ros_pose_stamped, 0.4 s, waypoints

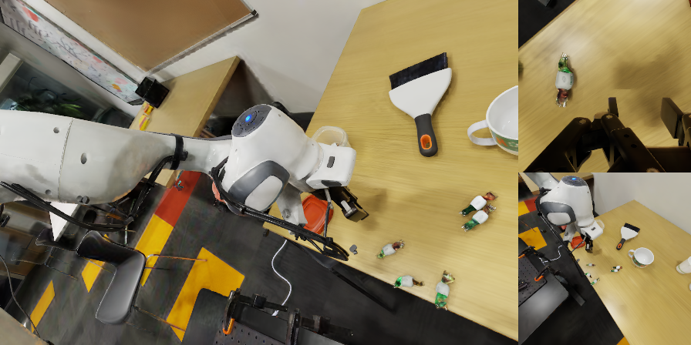R 461 -205 77, -2 -1 -100, 77 63 -3, 46. Camera 239 -514 631, 37 72 -59, 26 -69 -67
pose: {position: {x: 0.4610, y: -0.2047, z: 0.0771}, orientation: {x: -0.428, y: -0.904, z: 0.011, w: 0.006}}
gripper: {position: 0.0458}

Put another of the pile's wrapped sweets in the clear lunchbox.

pose: {position: {x: 0.3884, y: -0.2540, z: 0.0542}, orientation: {x: -0.494, y: -0.870, z: 0.000, w: -0.002}}
